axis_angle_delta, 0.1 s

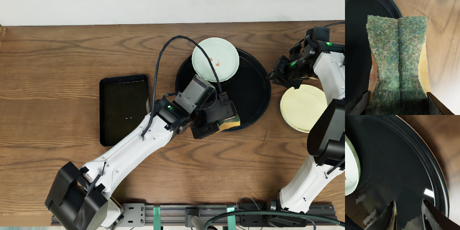R 444 -286 96, 22 31 -93, -44 -81 -38, 25. L 266 -64 166, 15 -58 -80, -97 -26 1, 48. Camera 37 44 866, 34 2 -94, 0 -100 -2

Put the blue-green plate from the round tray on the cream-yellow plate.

right position: 3.4 3.1 -0.5; rotation: -0.25 -0.32 0.92 6.1
left position: 0.0 0.0 0.0; rotation: -0.67 -0.74 0.02 0.1; gripper: 0.5
